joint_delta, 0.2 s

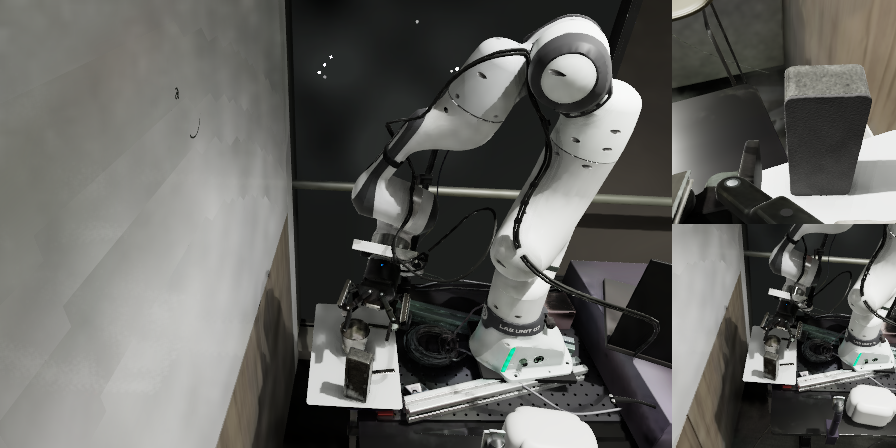R joints -37 -10 17 -168 76 115 24, 324 87 178, 26 82 -50, 95 -30 0, 86. Camera 362 741 893, 3 -83 -56, -100 -3 0

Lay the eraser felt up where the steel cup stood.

R532553541514572537467501
